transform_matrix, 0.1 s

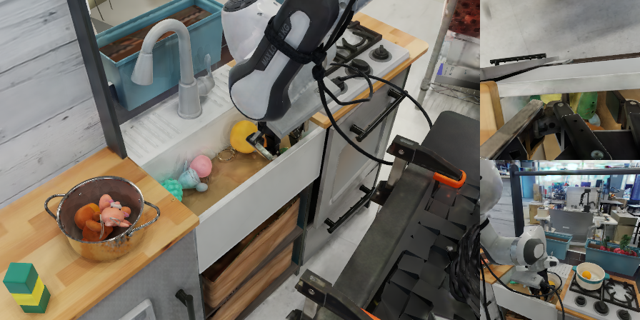R 583 -195 110, -21 -18 -96, 24 94 -23, 42. Camera 240 422 823, 41 -55 -72, -80 -60 0
matrix: -0.948 0.240 -0.210 0.583 0.278 0.944 -0.176 -0.195 0.156 -0.226 -0.962 0.110; gripper: 0.042

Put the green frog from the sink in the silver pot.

matrix: -0.955 0.227 -0.191 0.591 0.262 0.949 -0.178 -0.198 0.140 -0.220 -0.965 0.099; gripper: 0.041
